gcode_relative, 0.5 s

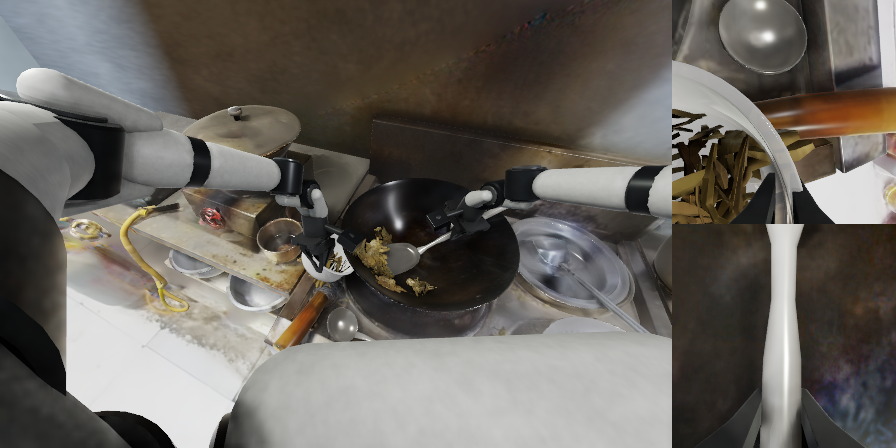R 511 -262 141, 8 11 -99, 96 27 11, 15. L 398 98 176, -42 -3 -91, -77 54 34, 7. Base. Camera 65 55 678, 68 0 -73, -3 -100 -3

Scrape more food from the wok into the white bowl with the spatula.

T1 G91 G1 X-0.3 Y12.4 Z4.0 A1.1 B-1.8 C-0.9 S0.0
T2 G91 G1 X2.6 Y1.1 Z-0.2 A0.0 B-0.6 C-0.6 S0.0
